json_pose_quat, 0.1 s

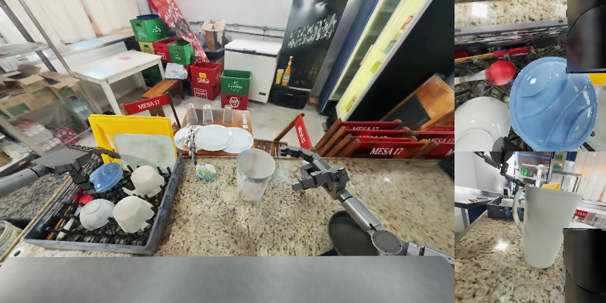R 366 -252 239, -16 94 -31, -72 10 69, 162, tips -101 3 163, -215 -173 119, -194 -198 119, -51 -80 42, -35 -101 41. L 427 603 144, -24 -6 -97, 87 42 -24, 163, tips -105 8 160, -201 184 117, -177 207 119, -47 84 40, -28 103 41. Base. Camera 35 1 744, 68 -1 -73, 0 -100 1
{"right": {"position": [0.366, -0.252, 0.239], "rotation": [0.171, -0.363, 0.723, 0.563], "gripper": 0.162, "thumb": [-0.101, 0.003, 0.163], "index": [-0.215, -0.173, 0.119], "middle": [-0.194, -0.198, 0.119], "ring": [-0.051, -0.080, 0.042], "little": [-0.035, -0.101, 0.041]}, "left": {"position": [0.427, 0.603, 0.144], "rotation": [0.085, -0.528, -0.840, 0.092], "gripper": 0.163, "thumb": [-0.105, 0.008, 0.160], "index": [-0.201, 0.184, 0.117], "middle": [-0.177, 0.207, 0.119], "ring": [-0.047, 0.084, 0.040], "little": [-0.028, 0.103, 0.041]}, "base": [0.000, 0.000, 0.000]}

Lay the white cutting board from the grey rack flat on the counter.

{"right": {"rotation": [0.171, -0.363, 0.723, 0.562]}, "left": {"position": [0.426, 0.594, 0.166], "rotation": [0.083, -0.531, -0.838, 0.092], "gripper": 0.135, "thumb": [-0.105, 0.018, 0.159], "index": [-0.182, 0.166, 0.133], "middle": [-0.160, 0.190, 0.134]}}
